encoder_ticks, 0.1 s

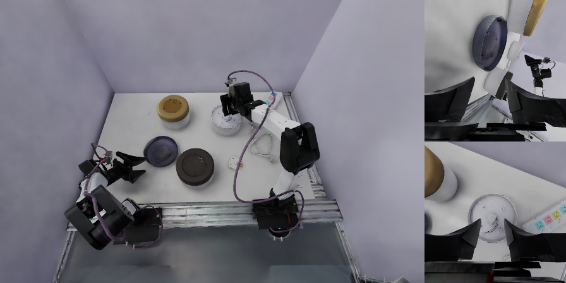R joints 19 103 78 -12 0 0, 471 -141 153, 75 26 -60, 33 -94 0, 59. L joints 41 66 23 -28 58 -22, 216 290 84, 69 -53 -49, 39 -30 87, 78. Camera -135 6 857, 51 -5 -86, -8 -100 2
2269,3219,2934,1908,2047,2048,59,2518,2797,2314,1726,2709,1793,78

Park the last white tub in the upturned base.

2269,3219,2934,1908,2047,2048,58,2525,2718,2349,1690,2629,1812,79
